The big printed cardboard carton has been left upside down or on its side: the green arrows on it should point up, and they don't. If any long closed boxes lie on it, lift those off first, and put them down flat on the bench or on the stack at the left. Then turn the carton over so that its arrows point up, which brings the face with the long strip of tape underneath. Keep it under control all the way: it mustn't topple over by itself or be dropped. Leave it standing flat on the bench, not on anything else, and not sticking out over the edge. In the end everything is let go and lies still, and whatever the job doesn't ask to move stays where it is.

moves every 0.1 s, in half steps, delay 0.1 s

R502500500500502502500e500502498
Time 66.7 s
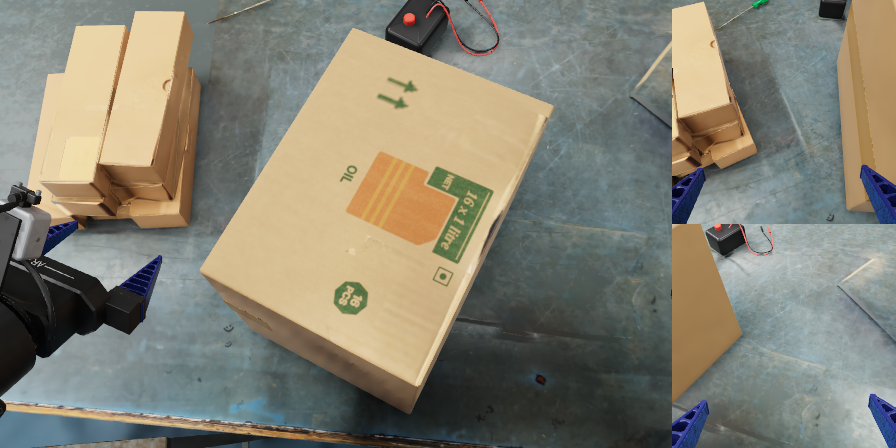C568 R585657294486559580598500518104e611623177 L432658309532557575592501460104e379630202

R503500495500506510500e501512494
R509502493499514522500e502524490
R511504490499520533500e504538485
R508506489496522543500e506550485
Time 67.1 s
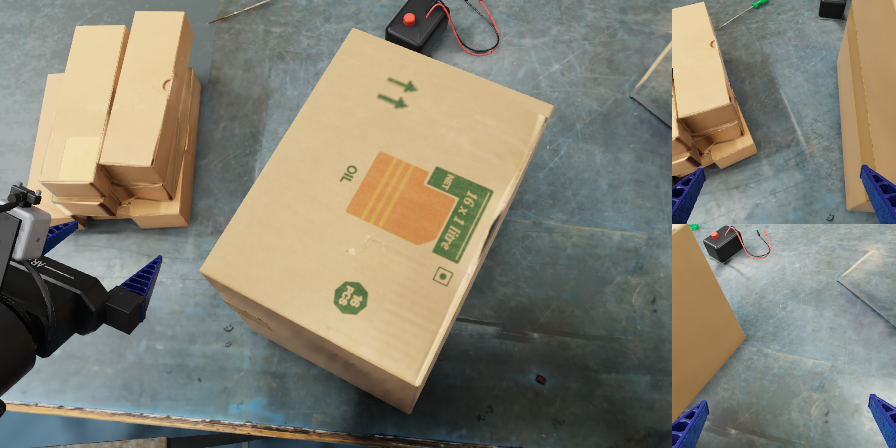C568 R586657293485558580599511511104e612627176 L432658309532557575592501460104e379630202

R502510488496522553500e506562487
R495512491495522559500e507572491
R481516493494520566500e508582499
R467516497492516570500e507590507
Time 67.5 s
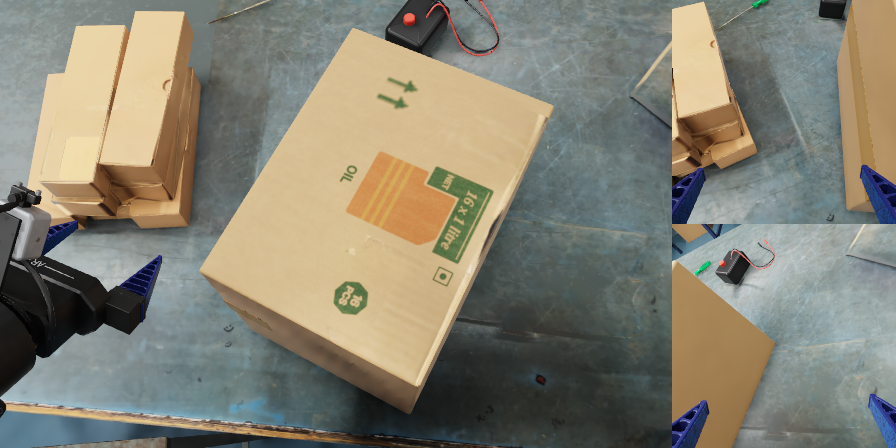C568 R586660290476553581587549494104e613640174 L432658309532557575592501460104e379630202

R451516499489510572500e507592519
R434512504485502573500e507592531
R422508504482496571500e504590542
R413502503482490567500e501586548
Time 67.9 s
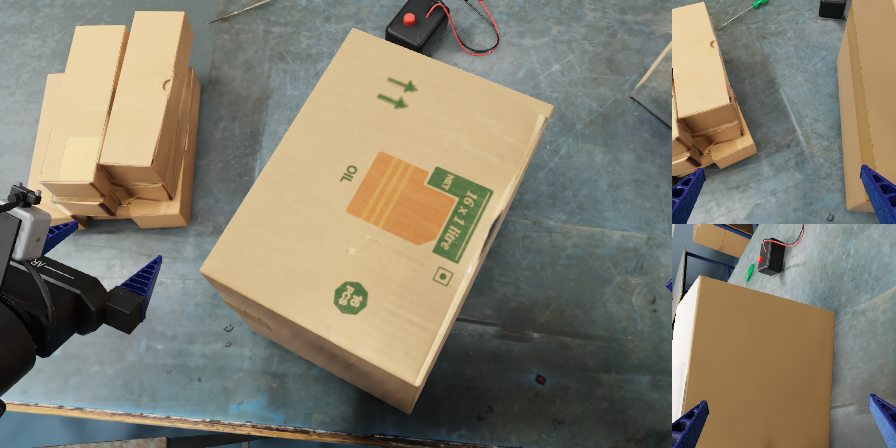C568 R575663290455543578550585481104e614658178 L432658309532557575592501460104e379630202

R409496502481486560500e498576555
R411492499482482553500e496566557
R417488496482480543500e494554554
R430490494485482535500e495542549
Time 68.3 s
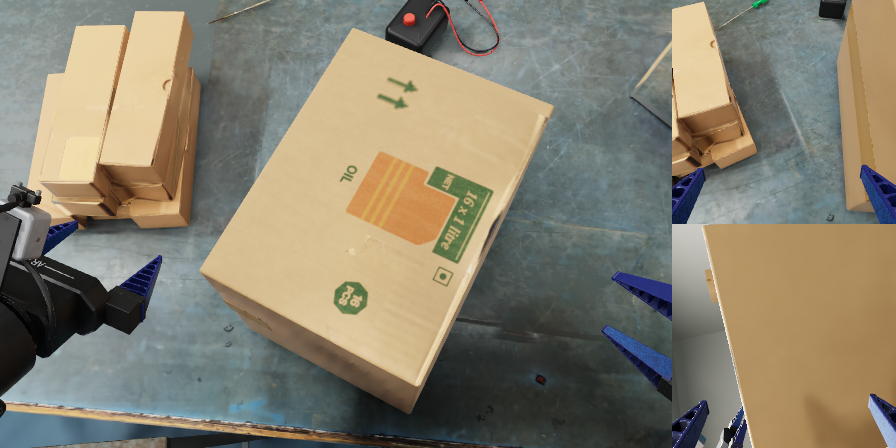C568 R557663290432530567514595471104e614673188 L432658309532557575592501460104e379630202

R446488494489486524500e495530537
R469494495492490513500e497516523
R488496498499496504500e500506510
hold
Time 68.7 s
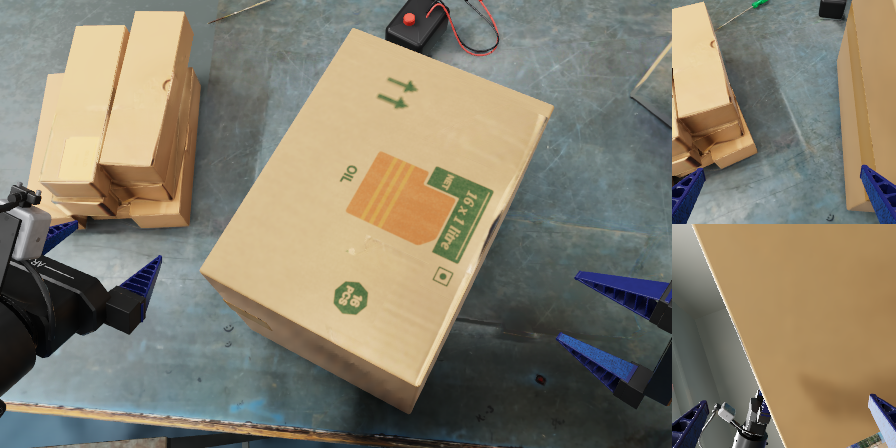C568 R548661289423524559503594465104e613678195 L432658309532557575592501460104e379630202

hold
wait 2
L498500500499498496500e500504500
L494498503498492486500e498514498
L491494505496484470500e495528497
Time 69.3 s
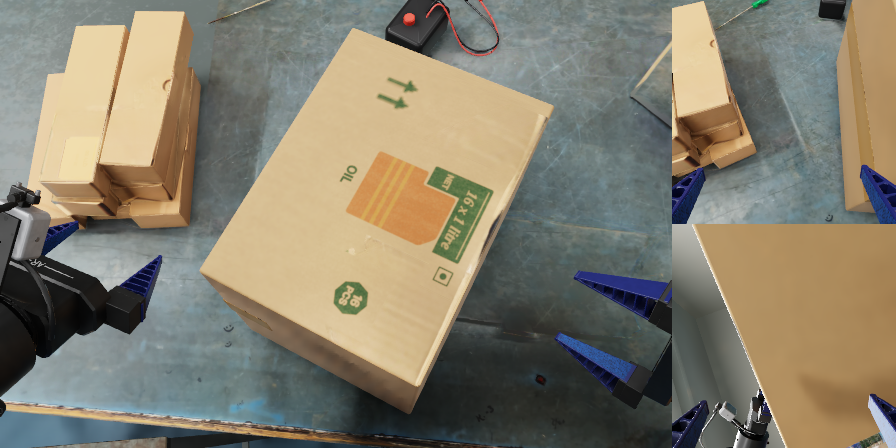C568 R547661289423524559502594465104e613678195 L432658309532557575592499461104e379631202

L489492510491476455500e493544497
L492492511489472443500e492556499
L496496513486474433500e492568503
L504498516483476426500e494578513
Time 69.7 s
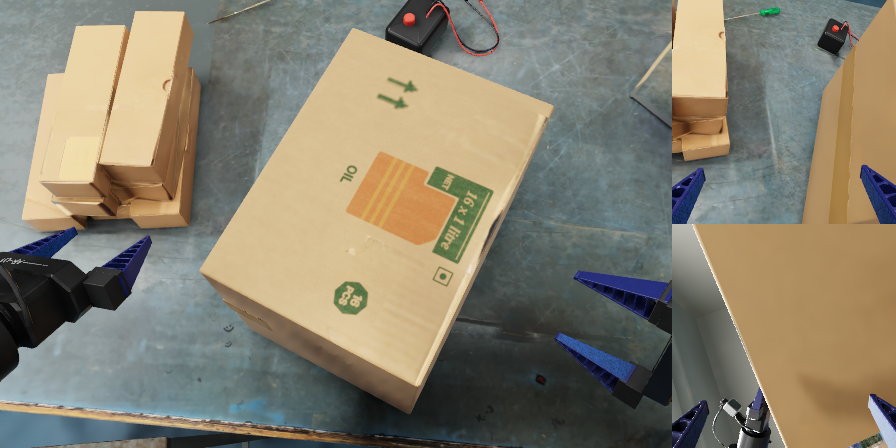C568 R547661289423524559502594465104e613678195 L430657311538550578591464479104e377640202

L515500520478478422500e496582525
L529502520474484421500e499582535
L542504522472488421500e502582542
L554504520471494426500e507578547
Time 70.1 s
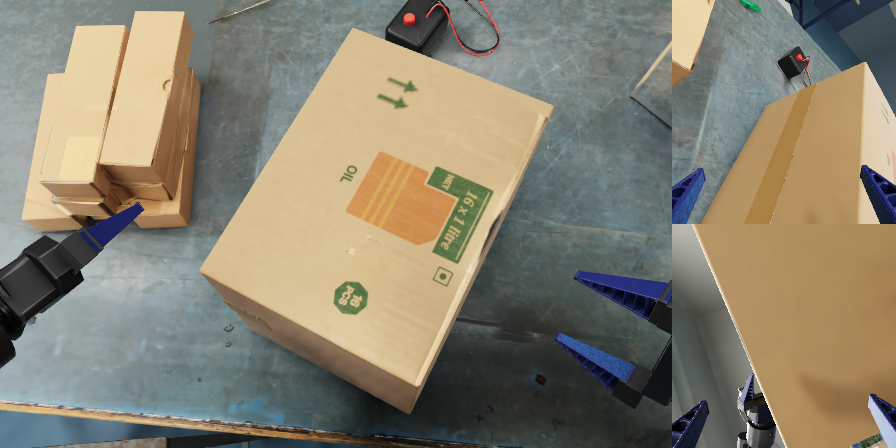C568 R547661289423524559502594465104e613678195 L434657315551538577558418502104e377656207

L562502519470500434500e510568553
L563500515471504444500e512556553
L558500509475508455500e513544547
L548500507481508468500e512532537
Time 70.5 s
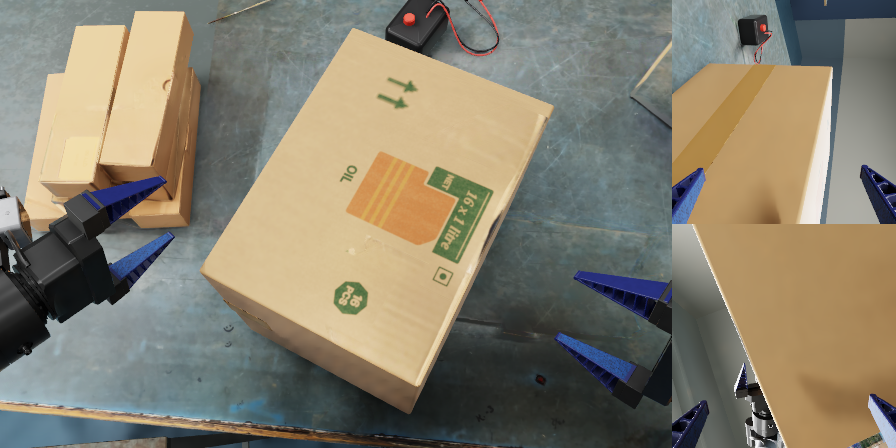C568 R547661289423524559502594465104e613678195 L446658318566528570517404522104e379669216

L529498506489504481500e508518523
L512500502495502493500e503508510
L502500502
hold
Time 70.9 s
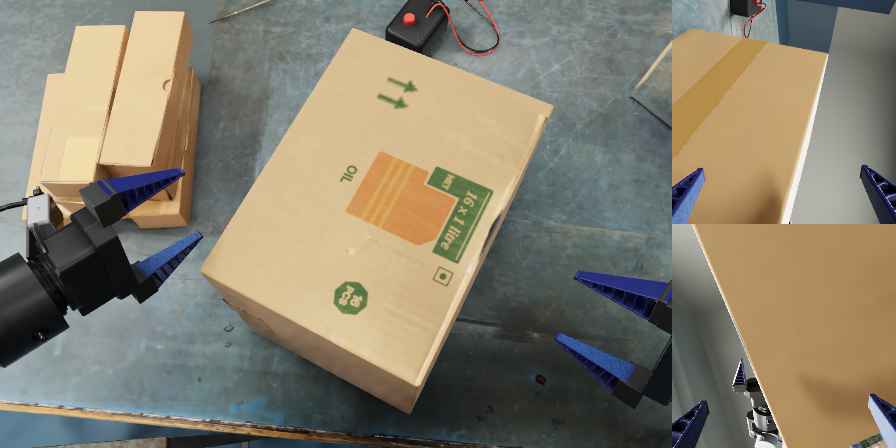C568 R547661289423524559502594465104e613679196 L451658319571524566506404529104e380673221

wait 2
R487512510503494506500 L514514514500508500500
R477526522506488511500 L527530528498518500500
R468536529506486515500 L536538537496522499500
R464538532506486515500 L539540543496524499500
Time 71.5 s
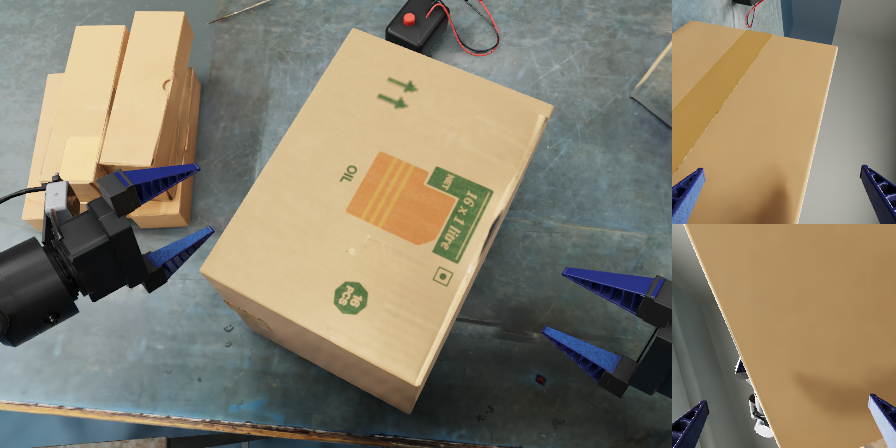C568 R544664292419518556499595468104e611683199 L455661323576525560509405529104e381673227

R462538530507484517500 L541540542496524499500
R462536530506484515500 L543538542496524499500
R462532530506488513500 L544536536496522499500
R469524523503490510500 L535528529496518499500
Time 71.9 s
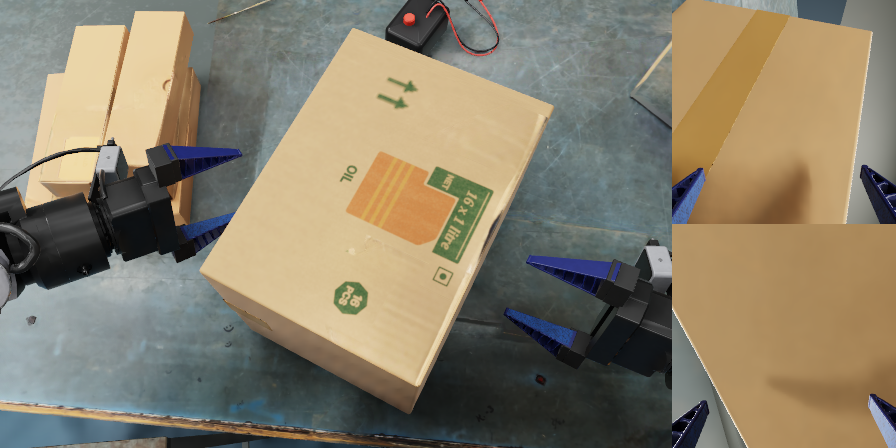C568 R538671298413507549493596473104e605691207 L462669330585526546513405529104e385675241

R474518518501492508500 L531520520498514498500
R478512517503494506500 L528516514498510498500
R478510513503496504500 L526514510498508500500
R481506511 L523508503
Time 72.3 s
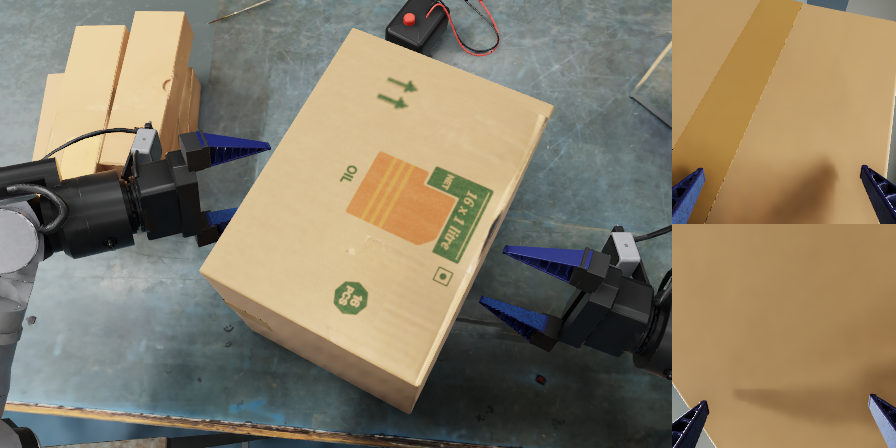C568 R532675302410501544489596475104e600696213 L469674334589526536516406529104e390677251

R483502509 L520504497500502500500
R487502506 L515502494
R488502504 L512502496
R488502504 L510502497
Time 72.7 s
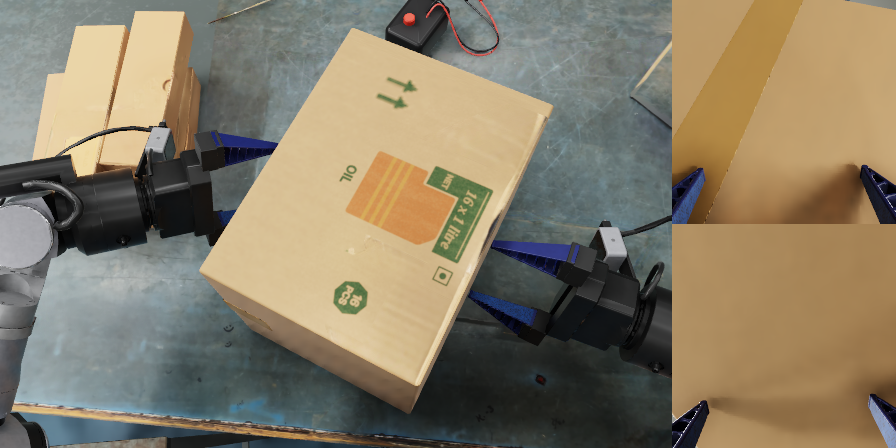C568 R529676304410500544488596476104e599697215 L473675334590526535517406529104e392677253

R486502504 L513502492
R484502504 L516502487
R484502502 L520502485
R484502500 L519502481500506500500
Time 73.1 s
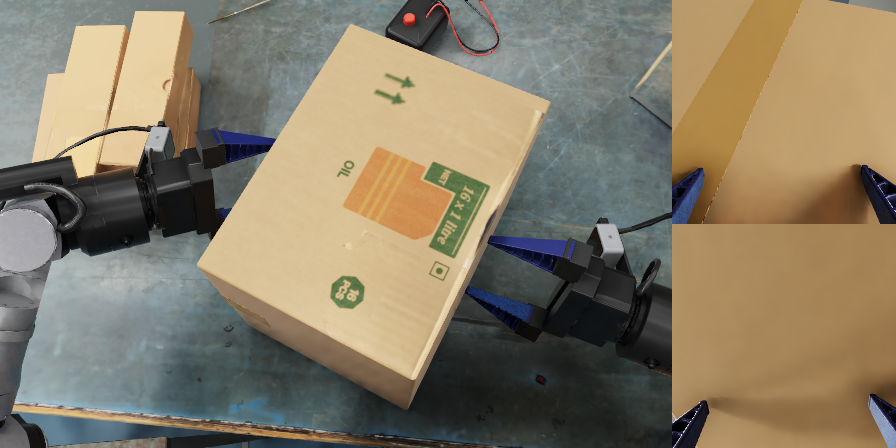C568 R529676305410500544488596476104e599697216 L473675335589526537516406529104e391677252

R486502498 L519502479500508500500
R485502496 L519502479500510500500
R485502496 L519502479498508498500
R487500496 L519502479498508498500
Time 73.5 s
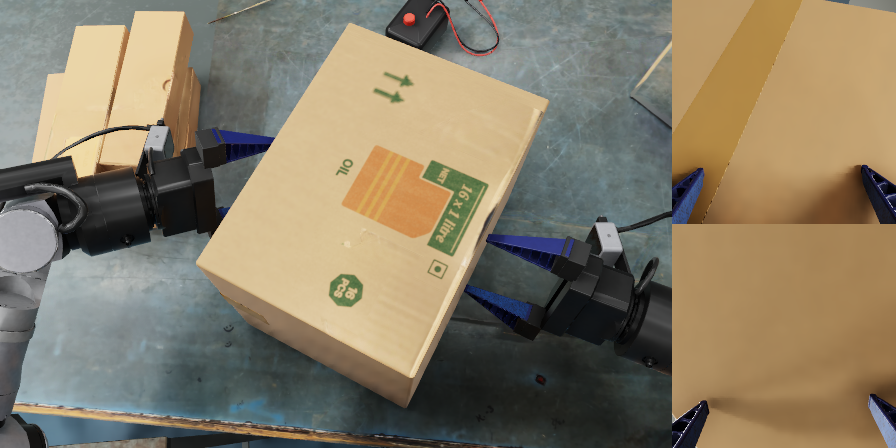C568 R528676306411500545488596476104e599697216 L473675336589527538516405528104e391677252

R487500496 L519502479498508498500
R487502496 L519502479498508498500
R487502496 L519502479498508498500
R487500496 L519502479498508498500
R487500496 L519502479498508498500
R485502496 L521502477498508498500
R485502496 L521502477498508498500
R487500496 L521502477498508498500
R487500496 L521500477498508498500
R485502496 L528502473498508498500
R485502496 L528502473498508500500
R483500492 L534500473498516498500
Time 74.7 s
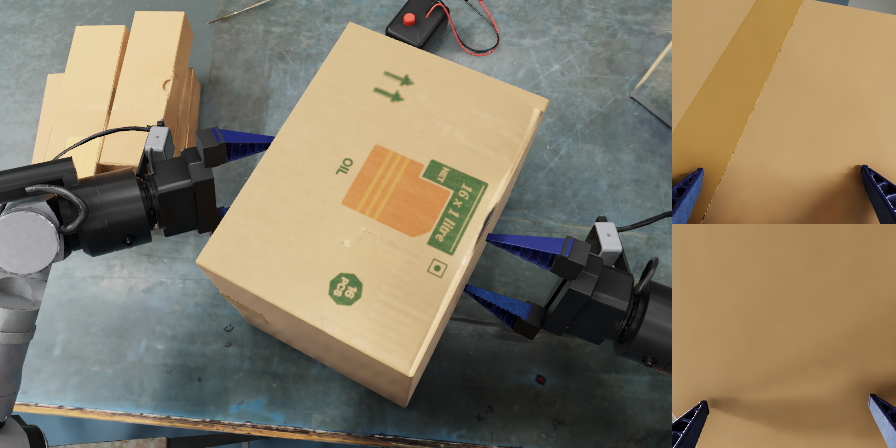C568 R528676306411500545488596476104e599697216 L473675336588526539516406529104e392678253

R480496487500500502500 L540498472498522498500
R478498477503502504500 L547498475497532496500
R479498465503504504500 L553500474495538497500
R477496453503506506500 L563500476496544499500
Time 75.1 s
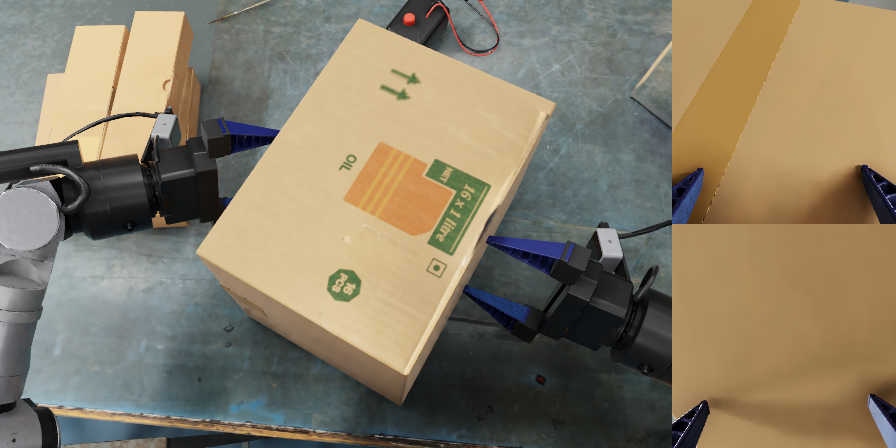C568 R528676305413499549486596477103e598698212 L475675338591526532518405527104e396676259

R477496443505508507500 L569500475498548498500
R464496435507508507500e472520419 L555500474498536500500
R462494439503498506500 L552504470498526500500
R460490433507500505500e470512436 L548506471500524502500
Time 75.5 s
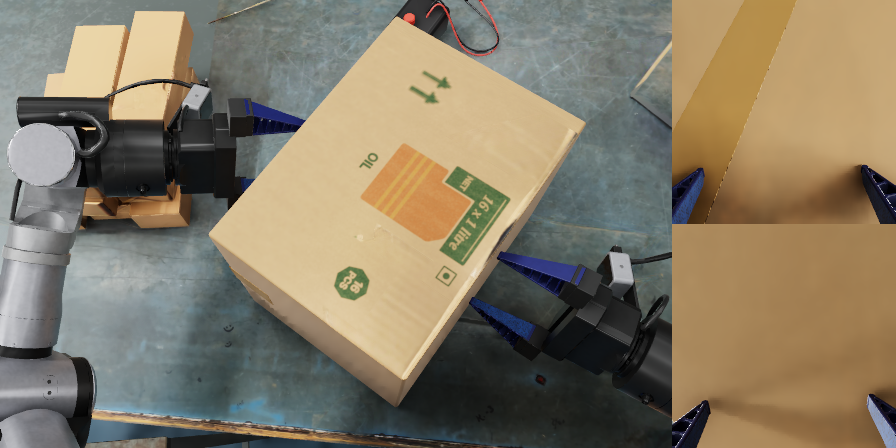C568 R530677301417497556482596480102e595700203 L482674340595526515522405523104e405672271

R465490445505498507500 L550506470501524504500
R487492482503504506500 L544500473500520502500
R491494493 L538500472500518500500
R491492493502502502500 L534500469500516500500
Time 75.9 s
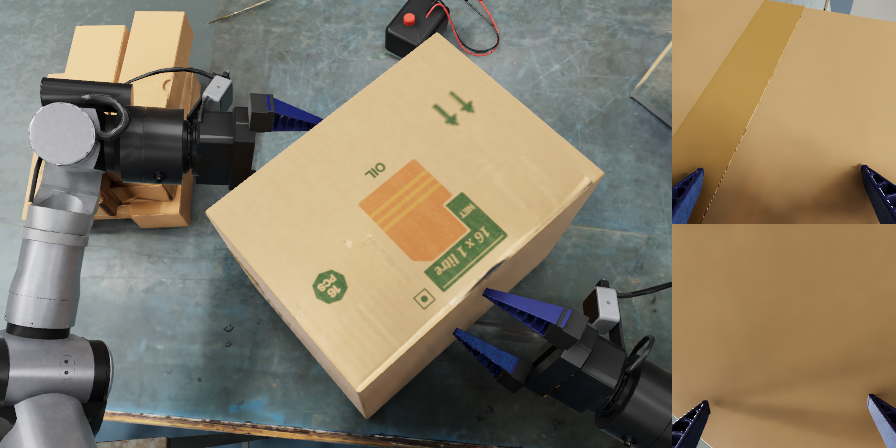C568 R525676292418493556480596482102e591701193 L486675341595528509526406521104e410670275

R491494493 L534500469502516500500
R493494493505502503500 L536500468502516502500
R493496493 L536498468502516502500
R495494493503502504500 L534498469502514500500
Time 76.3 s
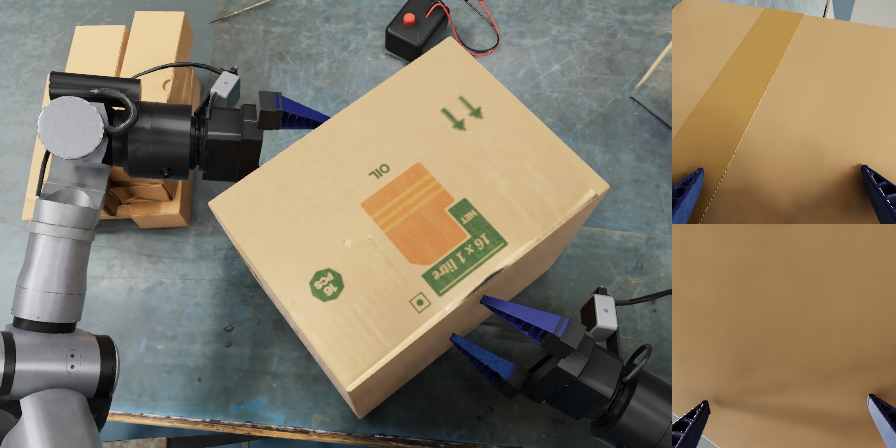C568 R524676290418492557479596483102e589702191 L488675342595529508527406519104e412669276

R495492495 L532500469500514500500
R496494501 L528500470500514500500
R498494502 L525498468500514500500
R499494504 L523498466500512498500
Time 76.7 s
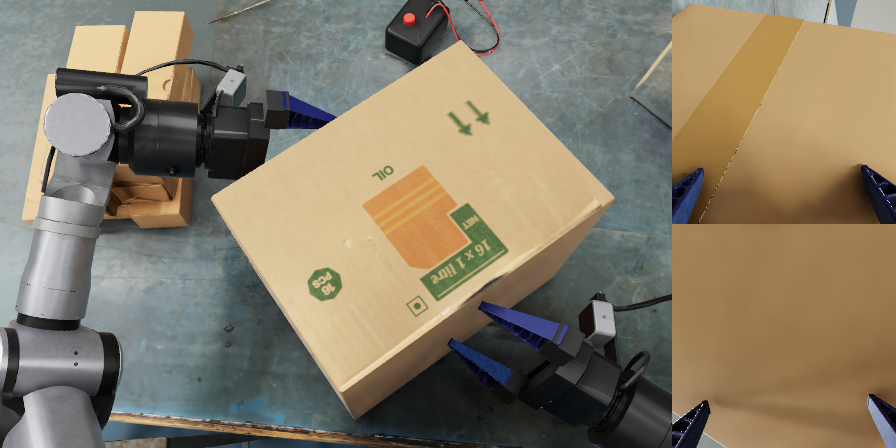C568 R524676289419491557478596484102e588702189 L490675342595530508528406518104e413669277

R499494504 L523498466500512498500
R499494504 L521498466500514500500
R499494504 L521498466500514500500
R499494504 L521498466500514498500
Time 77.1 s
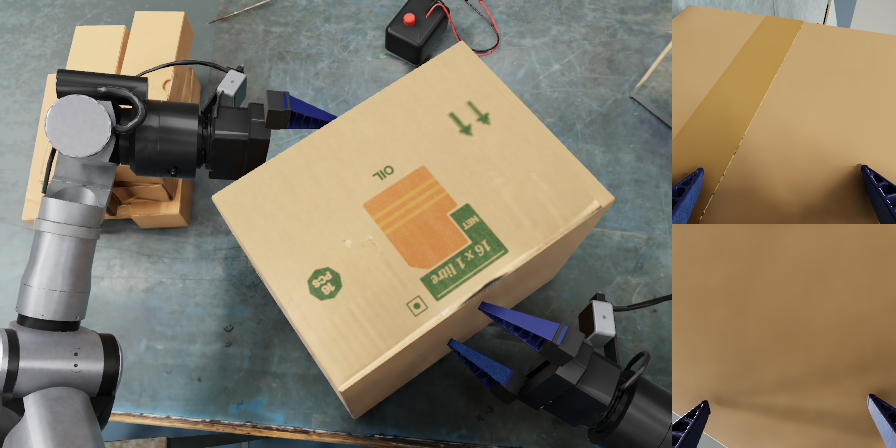C568 R524676289418491557478596484102e588702189 L490675342595530508528406518104e412669277

R499494504 L521498466500514498500
R499494504 L521498466500514498500
R499494504 L521498466500514498500
R499494504 L521498466500514498500
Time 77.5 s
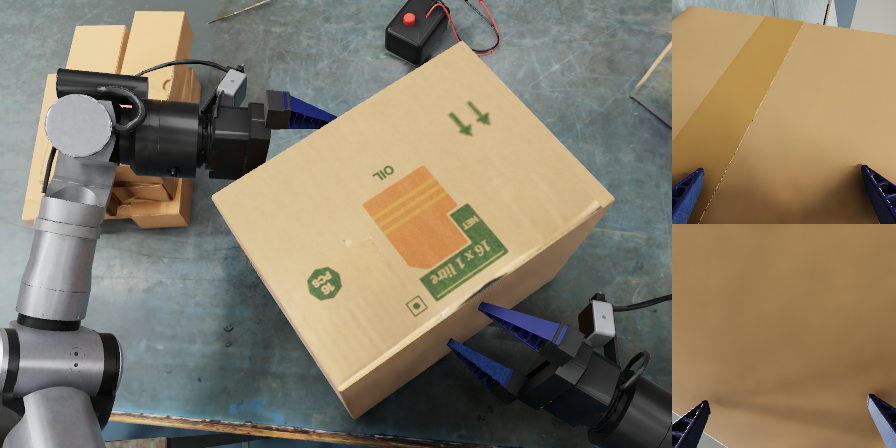C568 R524676289418491557478596484102e588702189 L490675342595530508528406518104e413669277

R499494504 L521498466498514498500
R509496491 L511500480498514498500
R519500477 L503504495500514500500
R542502482 L472504504498508500500
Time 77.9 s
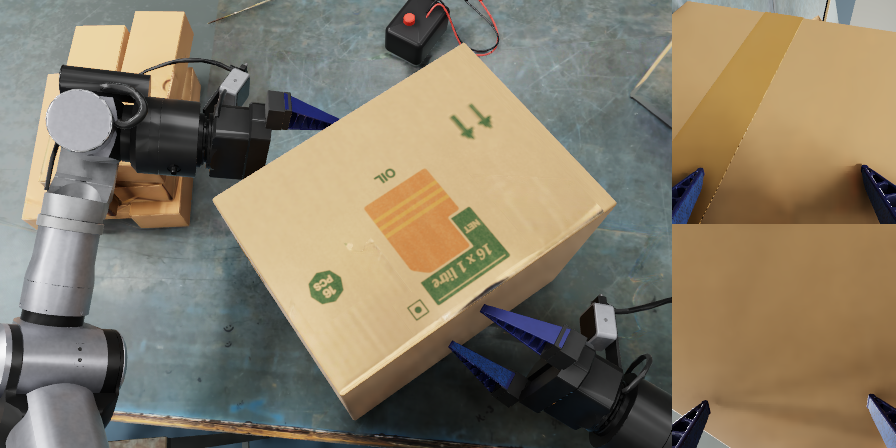C568 R525676287419490557477596484102e588702188 L491675341596529504528406517104e414668278

R559506489 L441504511
R544506499 L453502511
R544506512 L455494499
R554506520500500498500 L443492484502498498500
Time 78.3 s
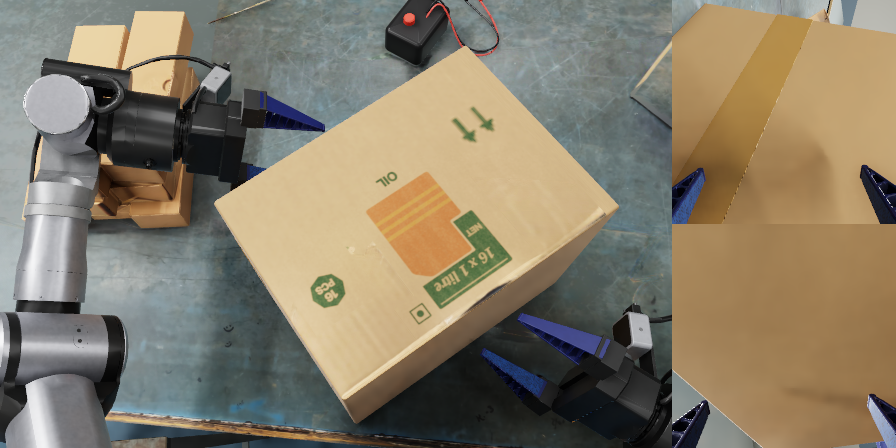C568 R533676286419490558477596484103e588700185 L483676342595530502529406517104e416664280

R559504528 L435494484
R557506530499498496500 L440494475499498496500
R560510533499496494500 L439488469499498494500
R556508534 L443490468499496496500e445502460
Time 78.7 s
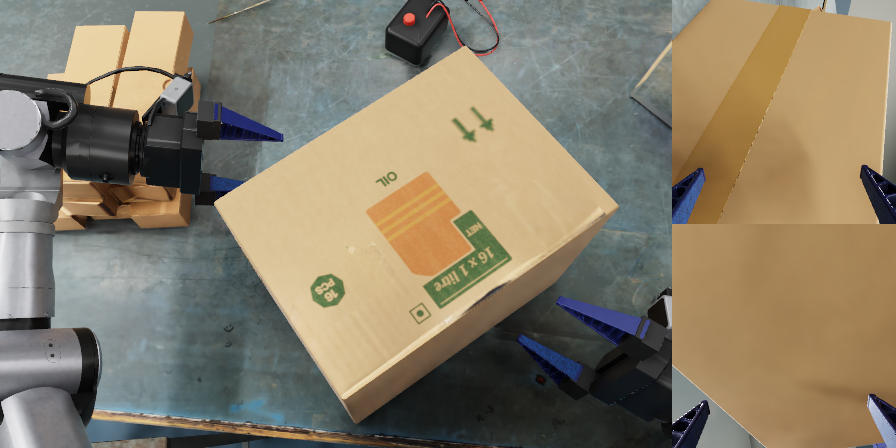C568 R545678291418492557479596483103e594699192 L470674337596527503527405517104e407665275

R556508534499498496500 L444488466501496496500e443500456
R558510536 L442494462500496498500
R556508534499498496500 L446492466499496496500
R554510534497498494500 L448492461501494496500
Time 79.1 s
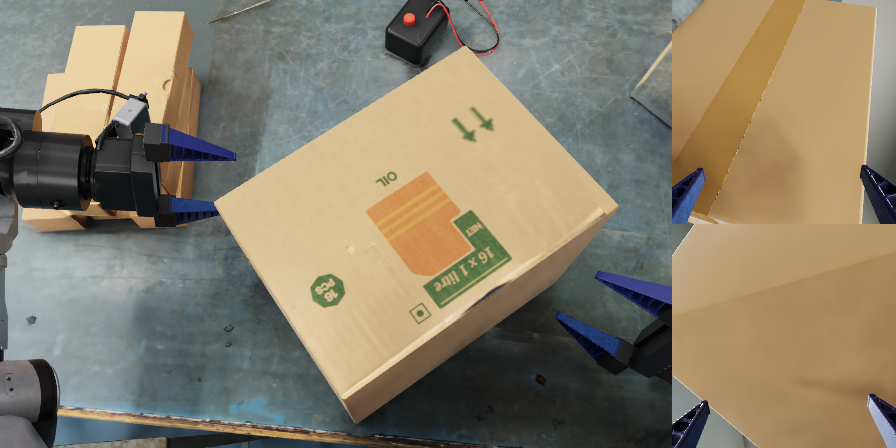C568 R557680298417495556483597483103e600696201 L458672330597524506523404518104e397666266

R555510540499498494500 L447494455501494494500
R548508539499496496500 L451496457499494494500
R537510547497494492500 L474508449499490490500
R529512558496492486500 L491520439500488486500
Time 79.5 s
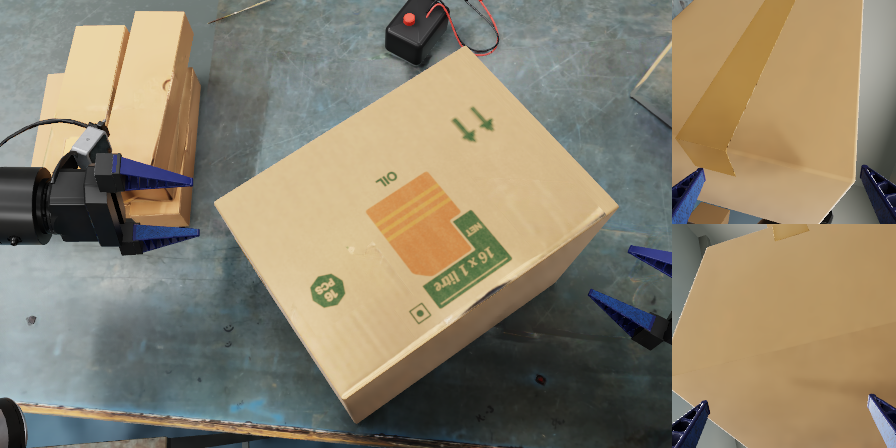C568 R566682304416498554486597482103e604692210 L449670323598520509518403519104e390667257

R522512555496492486500 L497526438500490488500e467528404
R502510556496492486500 L512528446500490488500e480530410
R485512563493490483500 L528534447498488488500
R478508558495490482500 L533532449498490486500
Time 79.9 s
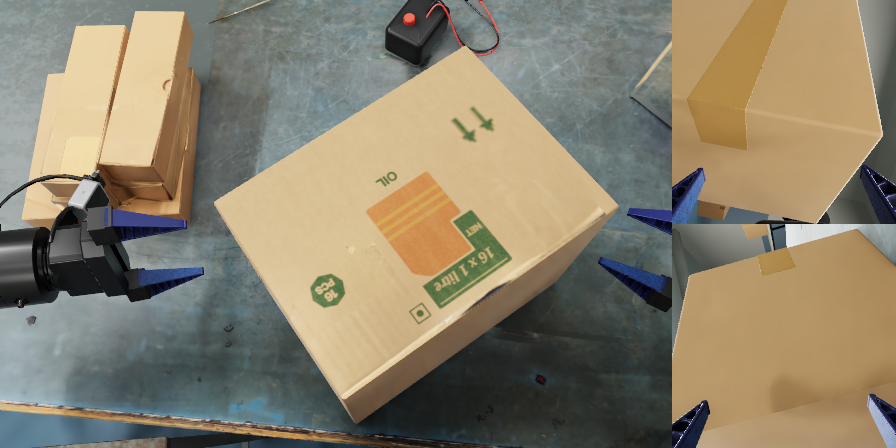C568 R570685317413510549499597477103e608684227 L450675311598510519506402520104e384675237

R477506548496492484500 L528526455500492488500
R475506538496492486500 L525522464500492490500
R478502530499492490500 L522520470501492492500
R483502523499494492500 L517516475501494494500
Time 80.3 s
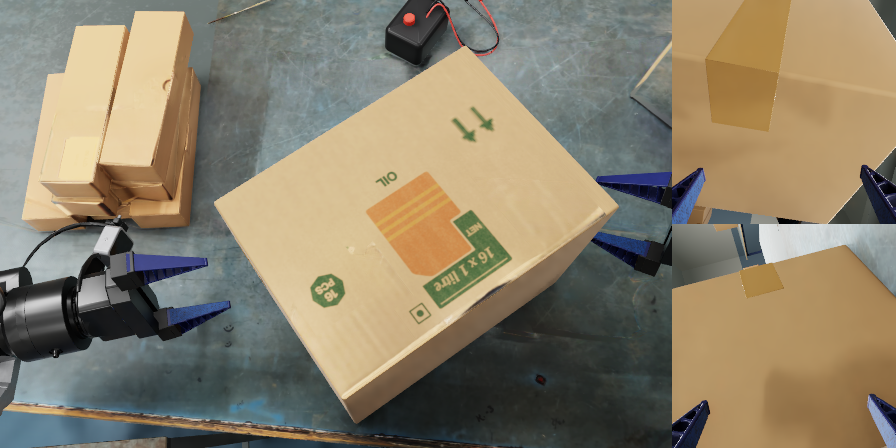C568 R565686327412521543510596475103e606678240 L455681302597501525496402520104e385683223

R485504519497496494500 L513512480499496496500
R486502516497496494500 L510510486499496496500
R490502512 L508508489
R491500509499498496500 L507508491500498498500
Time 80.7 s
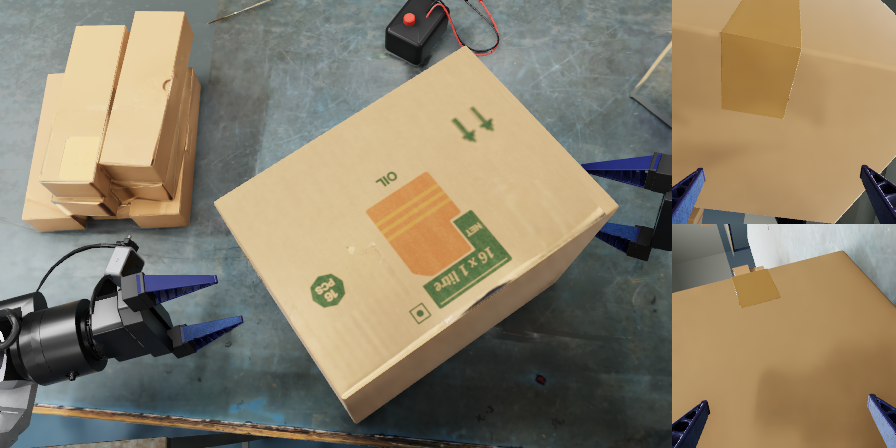C568 R562687331412525541515595474103e604675246 L458683299596498528492402520104e387686217

R493504507 L507506491
R493502507500498498500 L505506491500498498500
R495502509499498496500 L507506493
R493500507 L507508493500498498500
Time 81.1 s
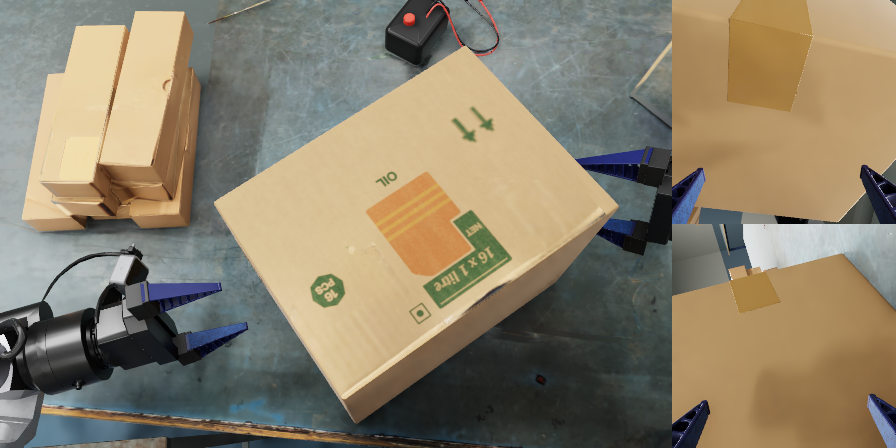C568 R561687332412527540517595473103e603673248 L459684297596497529491402520104e388687214

R495500505 L505506495
R498502502 L502504498
hold
hold
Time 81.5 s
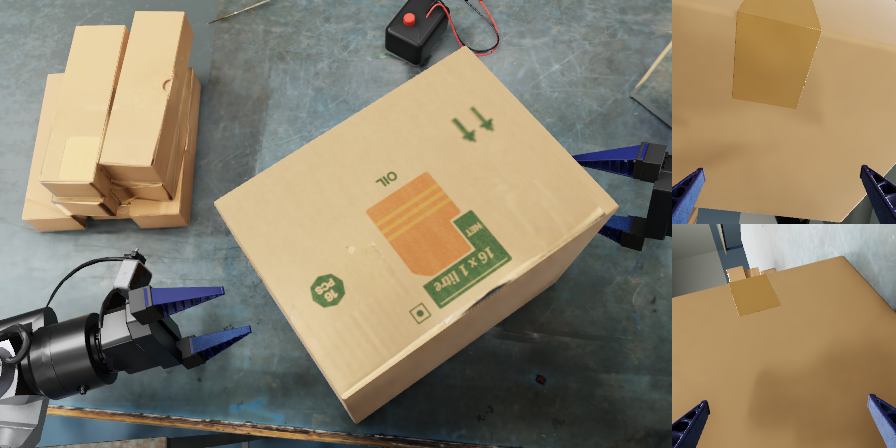C568 R561687333412528540518595473103e602673250 L460685296595496530490403520104e389688213

hold
R482508515498498498500 L518510487502496500500
R466514529 L537520474502492500500
R454512531498496500500 L546522469500492498500
R459512524 L543516475
